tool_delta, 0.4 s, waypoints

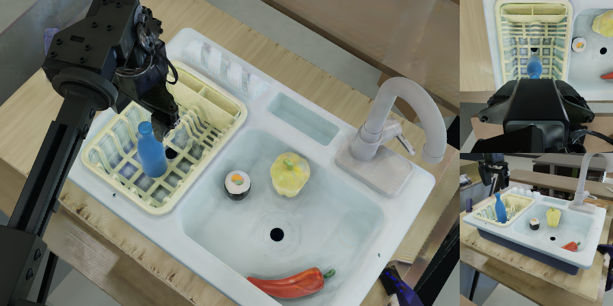R -93 555 319, 0 100 -3, 80 -1 -59, 52. Camera 710, 0 90 44, 100 0 0

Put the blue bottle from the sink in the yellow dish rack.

R501499486501502500502
